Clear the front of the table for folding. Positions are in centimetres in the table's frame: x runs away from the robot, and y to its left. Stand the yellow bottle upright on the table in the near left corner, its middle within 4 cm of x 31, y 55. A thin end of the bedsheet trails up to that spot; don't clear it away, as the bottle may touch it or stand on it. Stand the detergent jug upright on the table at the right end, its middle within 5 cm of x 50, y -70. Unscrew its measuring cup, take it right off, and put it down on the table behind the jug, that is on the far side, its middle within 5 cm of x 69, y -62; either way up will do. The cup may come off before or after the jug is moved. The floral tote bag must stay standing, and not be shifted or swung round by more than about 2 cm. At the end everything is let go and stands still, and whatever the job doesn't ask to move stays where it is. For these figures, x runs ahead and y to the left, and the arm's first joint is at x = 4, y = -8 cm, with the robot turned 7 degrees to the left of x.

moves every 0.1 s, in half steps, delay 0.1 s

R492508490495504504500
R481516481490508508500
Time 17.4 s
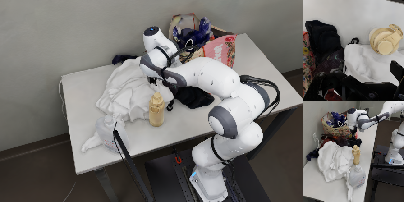C554 R513757460517598504416517449088e569673359

R471524470486514510500
R469528467485516512500
R471528468485516512500
R474524470486514510500
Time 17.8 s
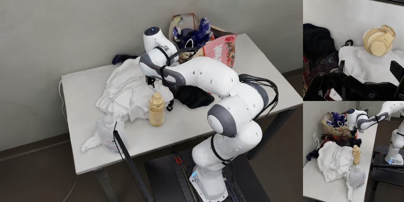C554 R510760457513599499413511452088e569673360

R480516476490512508500
R485514479493510507500
R484512481493510507500
R485512479493510507500
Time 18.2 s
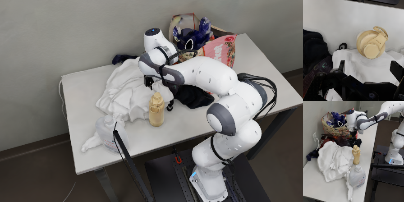C554 R507762454509599493410505456088e568673361

R484512481493510507500
R484514481493510507500
R486510484494508506500
R490508489497506505500
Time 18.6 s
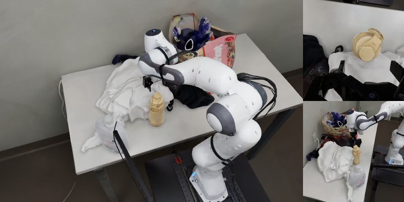C554 R505764452507599490409502458088e568673362

R493504493498506503500
R494504494
R494504494
R494504494
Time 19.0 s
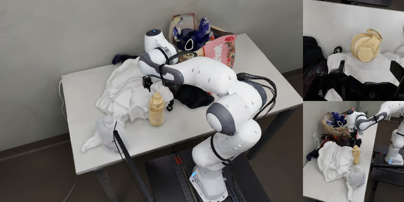C554 R505764452506599489409501459088e568673362

R496502495
R498502496
hold
hold
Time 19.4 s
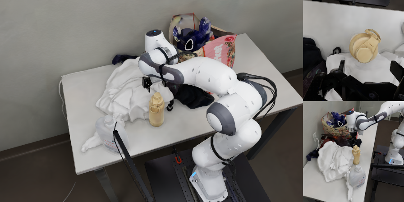C554 R504765451505599489408500461088e568673362

hold
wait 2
R502518497
R501534494
R501536494
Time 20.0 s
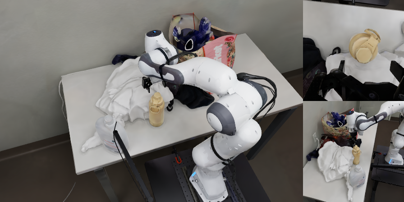C554 R504766451504599489408500461088e568673362

R501538494
R500536496
R499534497
R499532497
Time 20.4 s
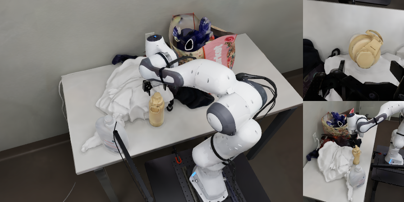C554 R505771450504599489408500461088e568673362

R498528499
R498524499
R498522499
R497522498
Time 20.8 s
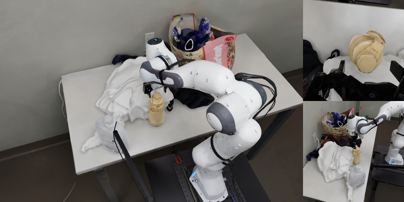C554 R505775450504599489408500461088e568673362

R496522500
R496516500498498499460
R496510500498498499460
R496506502500498500460
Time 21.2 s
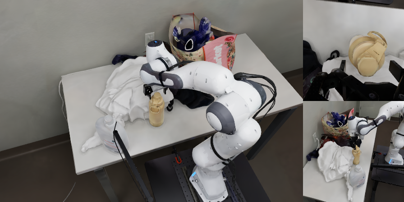C554 R505777449504599489408500461080e568673363

R496504502500498500460
R496502502500498500460
R497502501500498500460
R499502502498498499460
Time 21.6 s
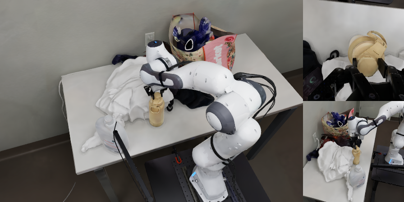C554 R505777449504599489408499461043e568673363

R500506500499498497460
R500506500499498497460
R500506500499498497460
R502506501
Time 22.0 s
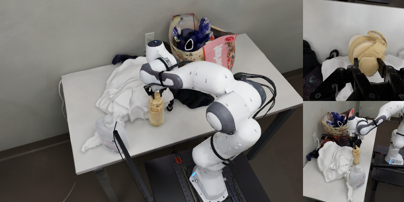C554 R505777450504599489408499461041e568673363

R502506501
R502506501
R502506501
R502506501
R502506501
R502506501
R502506501
R502506501
R502506501
R502506501
R502506501
R502488497499496497490
R503470495499492497490
R504442490501488498490
R506412487501484498490
R508384486503482499490
R510364487506480501490
R511356486505480503490
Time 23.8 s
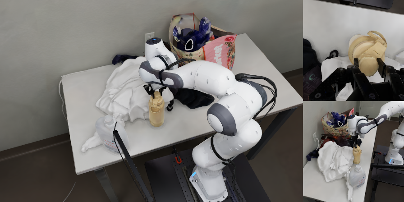C554 R505771448505599488411499455041e569673361

R512358484505480503490
R511362483505480503490
R510364485505480503490
R500368486505478503490
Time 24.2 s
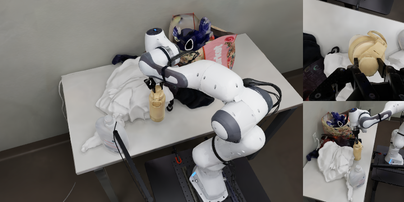C554 R505755445505599491415500447041e571673355

R491370485503476502490
R473376486503476502490
R459384486503476502490
R441400489503476502490
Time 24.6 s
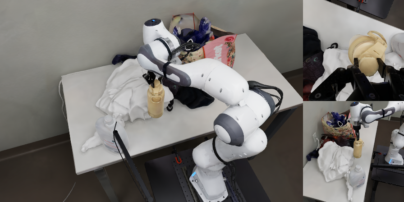C554 R503741443505600492421499439041e572673353

R427414492503476502490
R413432495503476502490
R407444498502478501490
R405452502502480501490
